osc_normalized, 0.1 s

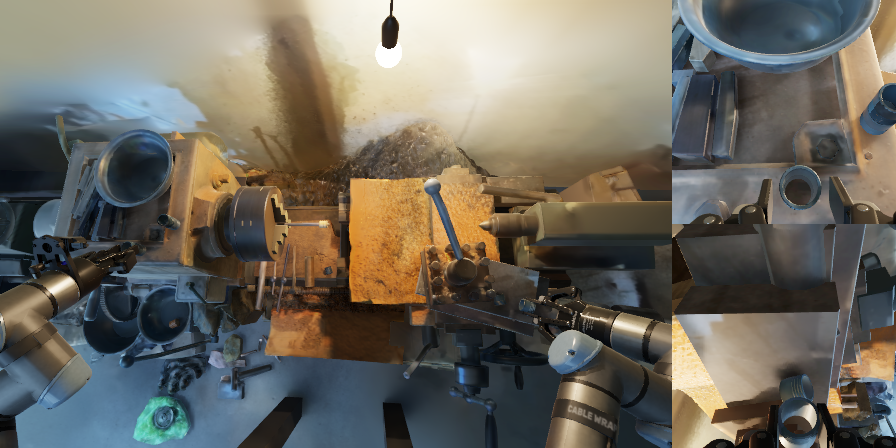R 525 -524 213, 25 56 -79, -95 31 -8, 29. L 630 410 350, 54 0 -84, 0 -100 0, 42. Camera 521 -160 1051, 24 11 -97, 3 -99 -11

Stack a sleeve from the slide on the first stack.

[-0.052, 0.158, 0.062, -0.022, -0.094, 0.112, 1.00, -0.064, 0.024, -0.024, 0.017, 0.025, -0.037, 0.04]
